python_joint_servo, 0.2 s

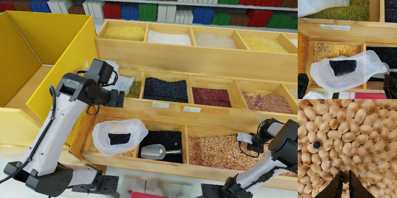R joints -38 110 61 -35 5 -109, 253 -534 170, 1 -13 -99, 94 -34 5, 10. L joints -18 77 100 -84 -7 -15, 275 246 510, 51 -3 -86, -2 -100 3, 94. Camera -97 65 997, 63 3 -78, 7 -100 2
right.servo_j([-0.671, 1.921, 1.061, -0.618, 0.089, -1.911])
right.gripper.move(0.010)
left.servo_j([-0.306, 1.340, 1.753, -1.459, -0.114, -0.268])
left.gripper.move(0.094)

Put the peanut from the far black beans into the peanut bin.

right.servo_j([-0.671, 1.925, 1.063, -0.624, 0.097, -1.907])
right.gripper.move(0.007)
